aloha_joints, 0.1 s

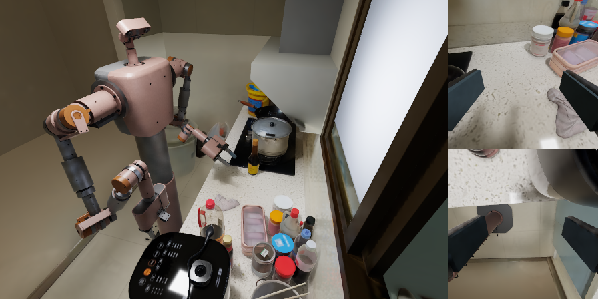R joints 115 -75 -80 -118 18 143 -2, 306 -408 194, 2 2 -100, 1 -100 -2, 78. L joints -75 -94 155 -112 65 68 -54, 428 93 188, 88 -12 -46, -13 -99 0, 78. Camera 718 -812 907, -28 78 -56, 94 34 0
[-1.311, -1.648, 2.714, -1.949, 1.130, 1.183, -0.935, 1.00, 2.005, -1.300, -1.394, -2.057, 0.316, 2.498, -0.031, 1.00]

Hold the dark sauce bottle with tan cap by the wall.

[-1.318, -1.606, 2.674, -1.888, 1.256, 1.210, -1.100, 0.99, 2.005, -1.300, -1.394, -2.057, 0.316, 2.498, -0.031, 1.00]
